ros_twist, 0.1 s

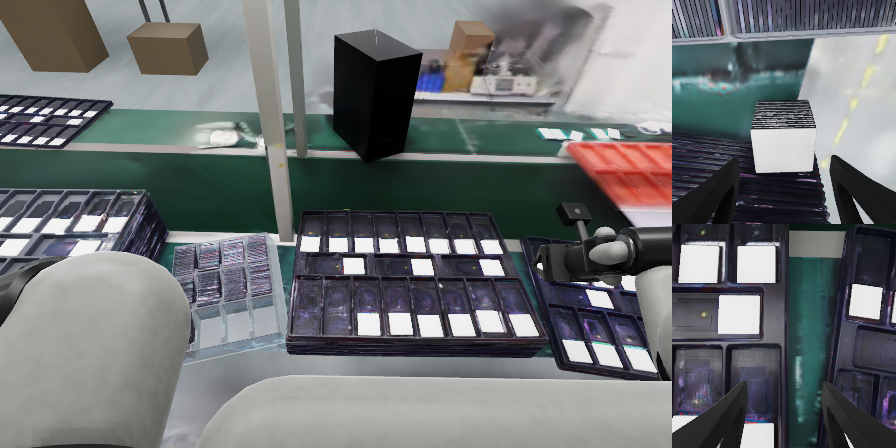R 469 -382 115, 53 0 -85, 0 -100 0, 47. L 373 477 20, -1 8 -100, -98 -21 -1, 57. Base. Camera 62 56 656, 69 -1 -73, 1 -100 2

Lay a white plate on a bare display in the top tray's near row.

right_twist: {linear: {x: 0.000, y: 0.000, z: 0.000}, angular: {x: 0.00, y: 0.00, z: 0.00}}
right_gripper: {position: 0.048}
left_twist: {linear: {x: -0.005, y: 0.005, z: -0.007}, angular: {x: 0.00, y: 0.00, z: 0.00}}
left_gripper: {position: 0.058}
cmd_vel: {linear: {x: 0.000, y: 0.000}, angular: {z: 0.00}}
